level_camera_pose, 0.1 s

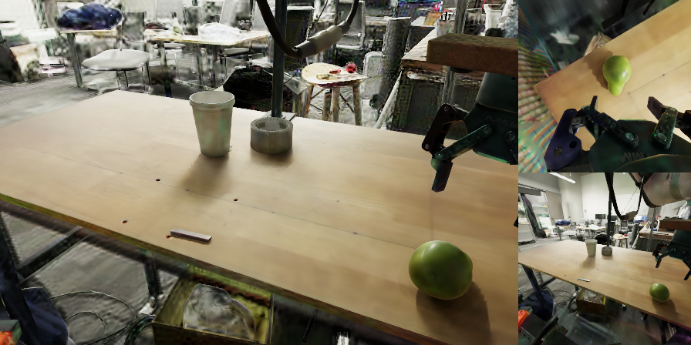R 249 224 346, -15 98 -12, -59 1 81, 85. Camera 315, 0 46 89, 100 -1 0
R562556337485598488441501581085

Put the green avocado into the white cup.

R565556337484598487441501581085
